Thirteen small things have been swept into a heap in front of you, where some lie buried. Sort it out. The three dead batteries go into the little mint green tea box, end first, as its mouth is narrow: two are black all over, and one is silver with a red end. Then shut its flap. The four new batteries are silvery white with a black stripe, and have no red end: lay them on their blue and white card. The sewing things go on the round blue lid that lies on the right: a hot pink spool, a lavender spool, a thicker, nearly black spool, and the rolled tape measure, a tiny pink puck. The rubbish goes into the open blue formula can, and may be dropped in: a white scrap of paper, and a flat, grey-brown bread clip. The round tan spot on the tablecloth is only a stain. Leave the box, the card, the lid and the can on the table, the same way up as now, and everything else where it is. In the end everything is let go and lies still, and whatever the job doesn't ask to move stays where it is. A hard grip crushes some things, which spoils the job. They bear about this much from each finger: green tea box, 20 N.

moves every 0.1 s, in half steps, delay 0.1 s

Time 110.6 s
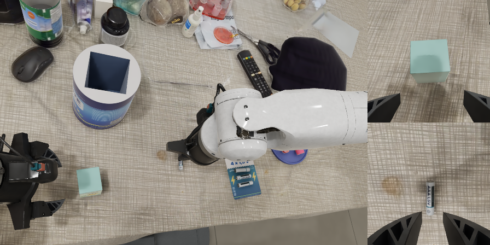C564 R558667285500600501600500501021e630572287 L490657268552585509518500402071e444580186

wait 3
R500508502
R500516506
R501542510
R501562512
R504554504
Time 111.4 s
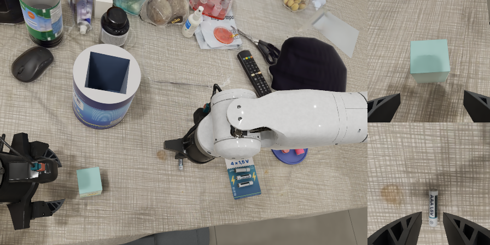C564 R557672287500600501600500501021e629574287 L490657268552585509518500402071e444580186

R502536500
R500518498
R500510498
R498504500500500500479
R500502498500500500479
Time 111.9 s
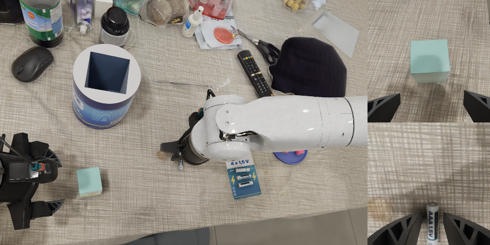C564 R557679288500600500600500500015e627577286 L490657268552585509518500402071e444580186

R500500498500500500491
R500500498500498500492
R500500498498498500492
hold
hold
hold
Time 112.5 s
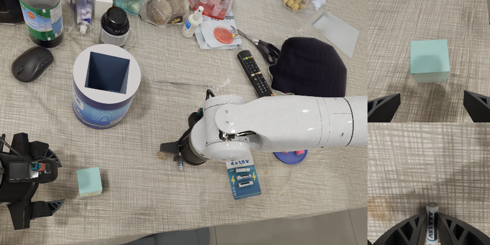C564 R557679287500600500600500501009e627577286 L490657268552585509518500402071e444580186

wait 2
R502490500
R504480498500496500492
R516466495502480502492
R529460490502466502492
R551476484500448500492
R562492479500434500492
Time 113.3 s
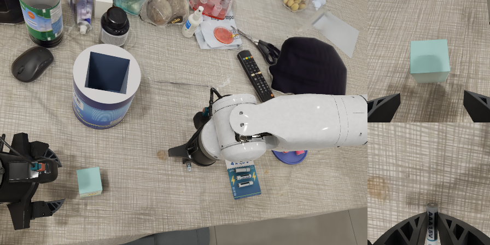C564 R562673286500600500598501520009e632572286 L490657268552585509518500402071e444580186

R572500474500430498492
R574500472500430500492
R574500472500428500492
R574498472500430498492
R573498470500430498492
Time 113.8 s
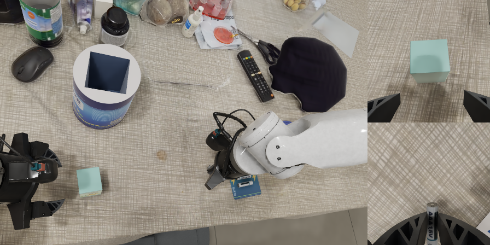C564 R579673280499600500565500576009e643564283 L490657268552585509518500402071e444580186

R575498470498428500492
R575498470498428500492e523438490
R576498472500430498492e504424504
R568498473500436496492
R562500473498442498492
